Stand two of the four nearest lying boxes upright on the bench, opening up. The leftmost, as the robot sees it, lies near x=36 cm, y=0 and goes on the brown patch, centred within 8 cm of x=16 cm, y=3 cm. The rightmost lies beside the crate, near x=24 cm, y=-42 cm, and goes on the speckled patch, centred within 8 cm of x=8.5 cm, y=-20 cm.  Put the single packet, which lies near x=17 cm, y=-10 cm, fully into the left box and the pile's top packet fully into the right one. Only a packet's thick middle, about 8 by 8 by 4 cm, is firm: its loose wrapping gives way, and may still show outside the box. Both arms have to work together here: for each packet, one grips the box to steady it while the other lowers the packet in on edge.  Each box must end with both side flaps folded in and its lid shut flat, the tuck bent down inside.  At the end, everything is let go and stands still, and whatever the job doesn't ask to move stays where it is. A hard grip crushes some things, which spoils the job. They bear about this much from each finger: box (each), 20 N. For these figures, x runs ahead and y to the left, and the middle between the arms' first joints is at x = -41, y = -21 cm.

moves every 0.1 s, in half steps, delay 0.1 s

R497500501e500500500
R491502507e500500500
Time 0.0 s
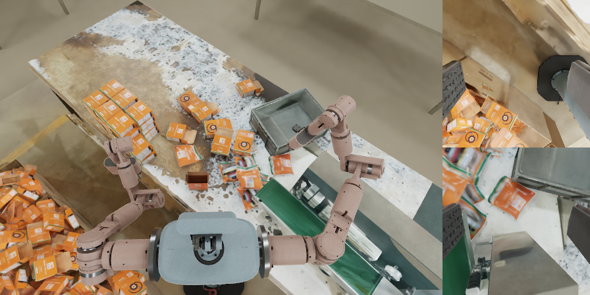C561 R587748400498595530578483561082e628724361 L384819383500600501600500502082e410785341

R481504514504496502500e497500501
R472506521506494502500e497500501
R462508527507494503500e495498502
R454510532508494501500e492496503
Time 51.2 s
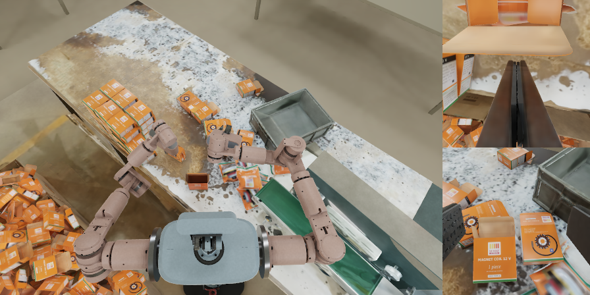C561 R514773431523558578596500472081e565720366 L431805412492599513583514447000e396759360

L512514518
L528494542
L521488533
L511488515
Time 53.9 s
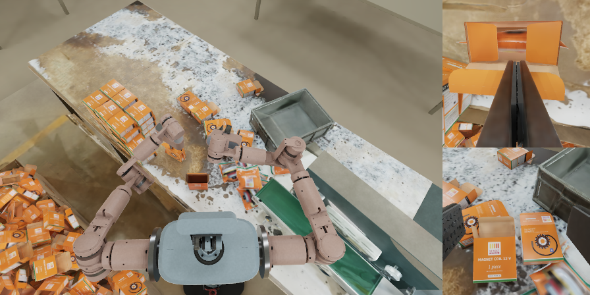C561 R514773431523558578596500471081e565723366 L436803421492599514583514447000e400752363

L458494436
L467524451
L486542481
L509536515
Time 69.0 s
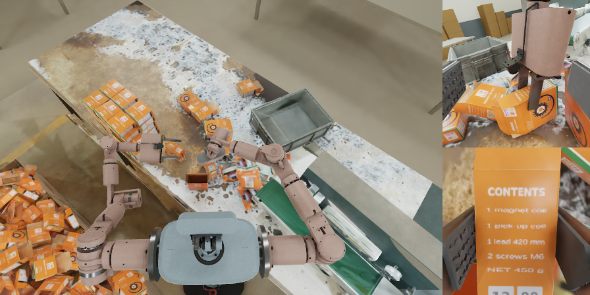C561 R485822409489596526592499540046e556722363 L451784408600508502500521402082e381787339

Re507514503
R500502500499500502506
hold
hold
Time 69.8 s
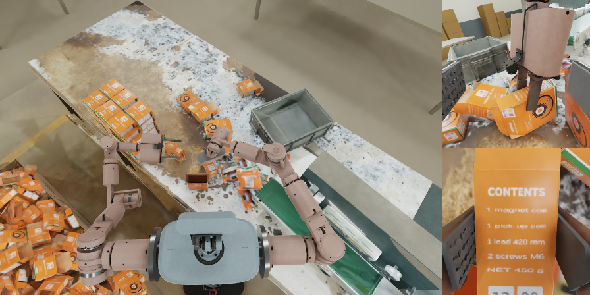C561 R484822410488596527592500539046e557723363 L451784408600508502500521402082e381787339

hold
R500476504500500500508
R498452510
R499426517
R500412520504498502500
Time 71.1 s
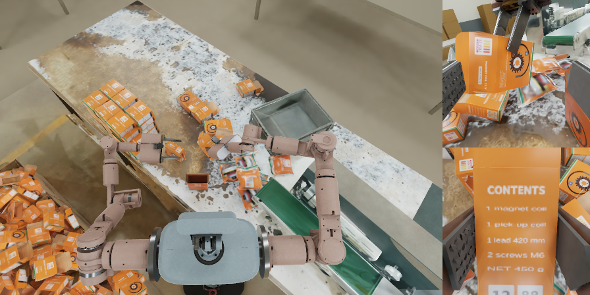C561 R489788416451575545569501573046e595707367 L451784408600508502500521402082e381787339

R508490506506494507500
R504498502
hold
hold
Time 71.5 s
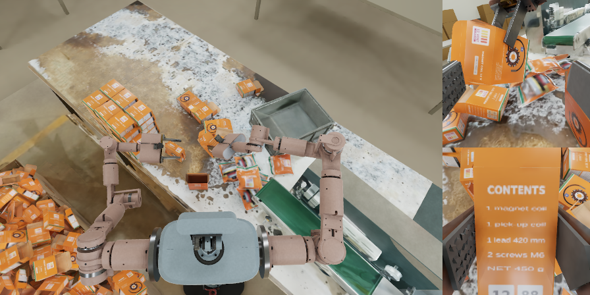C561 R491786417446570546565501576046e602708366 L451784408600508502500521402082e381787339

R499500502e498498499
R495500507502498501500e497498501
R491500511505496504500e497500501
R487500516507496509500e500500500
R483502519509494510500e497502501
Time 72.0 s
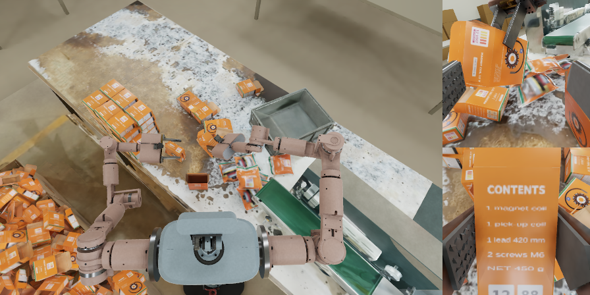C561 R489786418442567546563501578046e602708366 L451784408600508502500521402082e381787339

R482502523511492511500e497502501
R481500524512490514500e497502501
R482498523512488514500e497502501
R483494519513486514500e497500501
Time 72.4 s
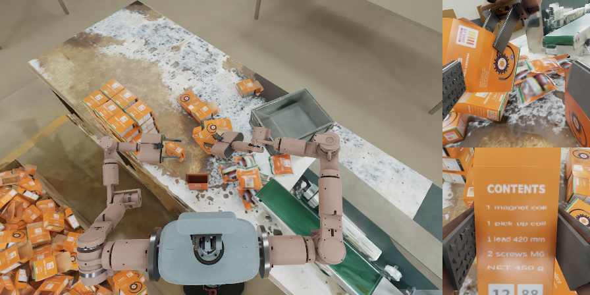C561 R485786423434559547558500582046e602708367 L451784408600508502500521402082e381787339

R487494516515484515500e497500501
R489492511517480516500e497502501
R491490505517478516500e497502501
R495488496515478515500e497502501
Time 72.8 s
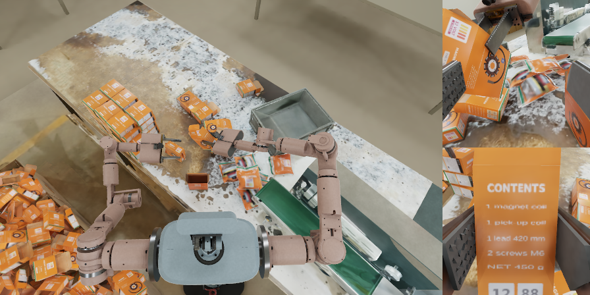C561 R482784426420543543545496589046e601708367 L451784408600508502500521402082e381787339

R499488487519476512500e497500501
R504486480516476513500e495500502
R509486473514474513500e495500502
R512488468513474510500e496498500
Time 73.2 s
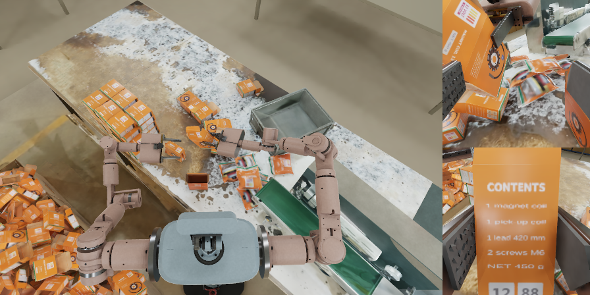C561 R482780421410530531529488595046e601708367 L451784408600508502500521402082e381787339

R514488462511474509500e496500500
R517488460511476509500e496500500
R522490459509476508500e496498500
R521492461506478507500e496500500
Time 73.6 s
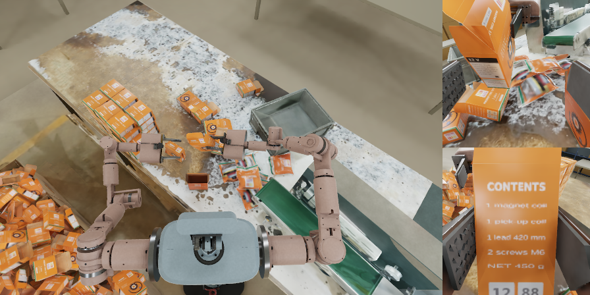C561 R485778414404522518514482597046e600708367 L451784408600508502500521402082e381787339

R519492465507482505500e497498501
R515494470505486504500e497498501
R511496479503490503500e497500501
R507496488502494501500e497500501
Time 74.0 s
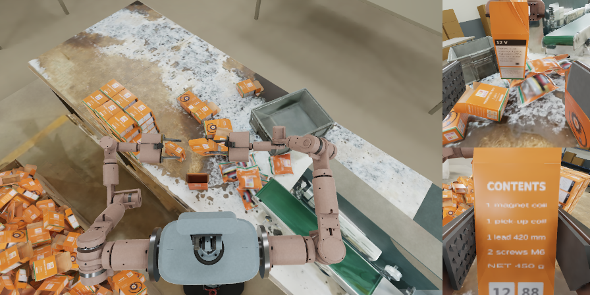C561 R489777407402518506502479598046e599708367 L451784408600508502500521402082e381787339

R504498495e500500500
hold
hold
hold
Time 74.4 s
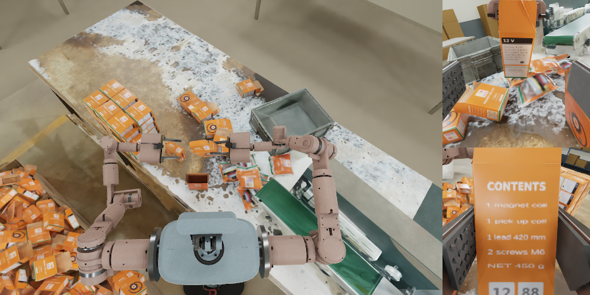C561 R489777406402518505501479598046e599708367 L451784408600508502500521402082e382787339

hold
L530500500502500501482
L559502499502500501482
L586504498501500503493
L601506498
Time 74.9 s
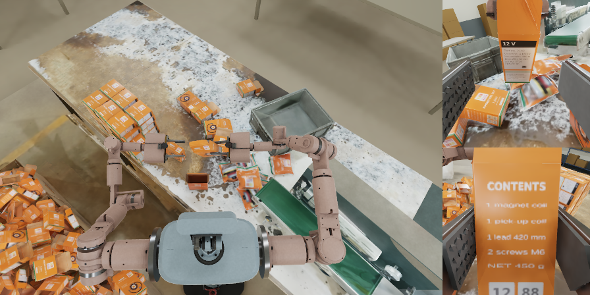C561 R489777406402518505501479598046e599708367 L461784408599510502500521402067e387789339

L584506497501502503500
L564506497
L542502498
L527502498
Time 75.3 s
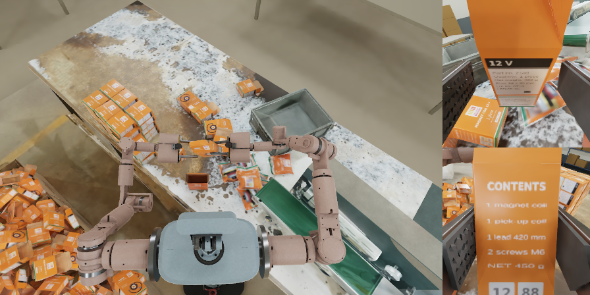C561 R489777406402518505501479598046e599708367 L475785408599512502499522402066e395790338

L512502498
L504500500
hold
hold
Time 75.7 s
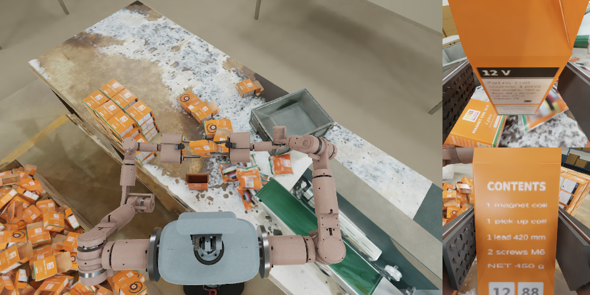C561 R489777406402518505501479598046e599708367 L476785408599511502499522402066e396790338

L500500500500500500477
L501500498500500500477
L503500499500500500491
hold
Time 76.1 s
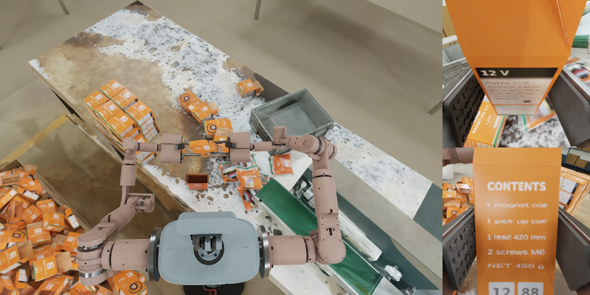C561 R489777406402518505501479598046e599708367 L476785408599512502499522402047e396790338

Le486502498
Le486502498
hold
hold
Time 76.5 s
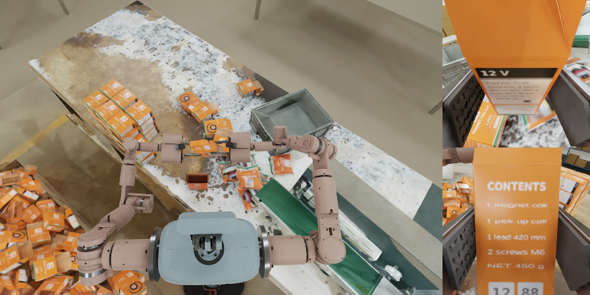C561 R490777406402518505501479598046e600708367 L477786408599512502499521402047e395790338

hold
R500500500500500500517
R500500500500500500517
R500500500500500500506
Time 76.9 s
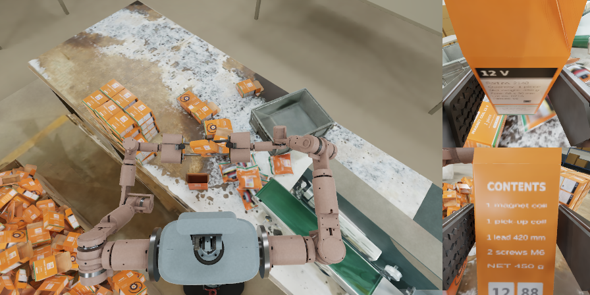C561 R490777406402518505501479598060e600708367 L477786408599512502499521402047e395790338

hold
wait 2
R504500500500500500507
R511498500500500500507
R533494499500500500508
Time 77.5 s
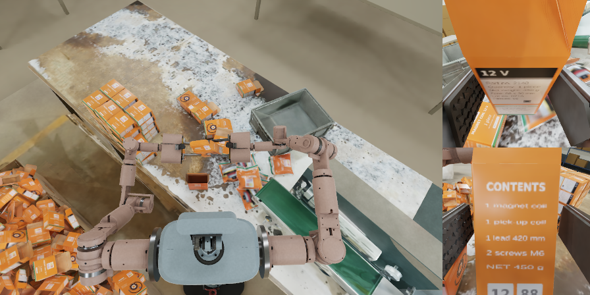C561 R490777406402518505501479598068e600707367 L477786408599512502499521402047e395790338

R551492498500500500506
R548492501500500500508 Le484502497
R537494500500500500507 Le481502498
R522496501
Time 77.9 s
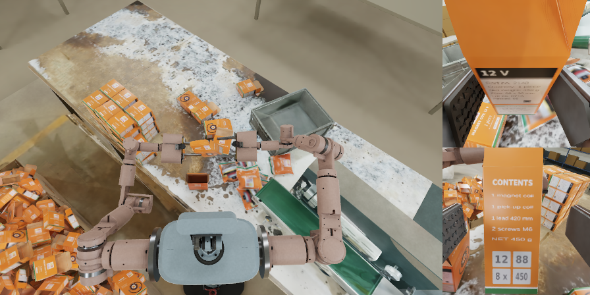C561 R498775406402518505501478598080e605706366 L477785408599512502499522402047e394790338

R506498501
hold
hold
hold
hold
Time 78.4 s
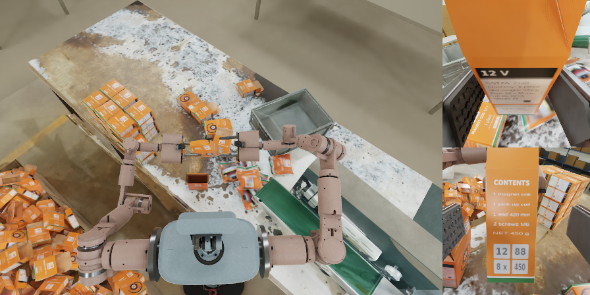C561 R500774406402518505501478598081e606705366 L477786408599512502499522402047e393790338

hold
hold
R511488511491516496500
R523476523481532494500
R537474540477548488500
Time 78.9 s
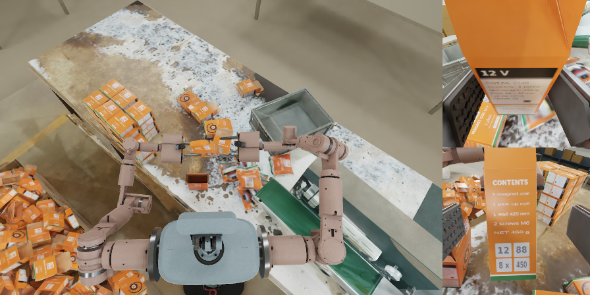C561 R502773408403521514511485598081e609699363 L477786408599512502499522402047e392790338

R543484551474556480500
R554504562472558475500
R560520563471556470500
R568534564470552468500 L506520507493494517500e484498502
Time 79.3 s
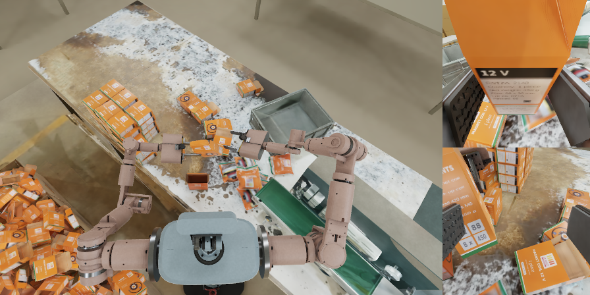C561 R512774419419541542545497589081e614687356 L477786408599512502499522402047e392790339

R574546562471550466500 L512540514484490532500e483492508
R576552550469548465500e474480495 L514560517481490544500
R578556537465548465500 L518570519478488551500
R572550515461548470500e455496509 L515570515485490539500
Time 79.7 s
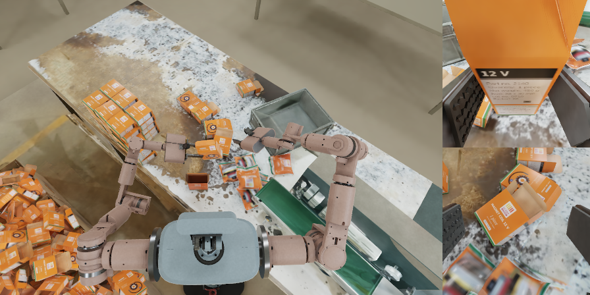C561 R531786431456572554578500563081e608680354 L479798411591541506504505400047e391788341

R562548496458544471500e434494513 L511570509491494527500
R550546469453540471500 L507570503492498514500
R535542450449540476500 L504572500497500507500
R513532425446534479500 L503568499
